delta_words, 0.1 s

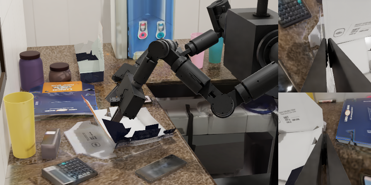R -116 710 1671, -66 62 -43, -44 14 89, 0. L -85 690 1411, -48 88 3, -17 -13 98, 2. Camera 796, 0 38 93, 100 0 0

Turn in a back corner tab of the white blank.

R left 30 down 12 near 1 tipnear 2 ccw 1 L right 1 up 2 ccw 1 tipleft 1 close 2
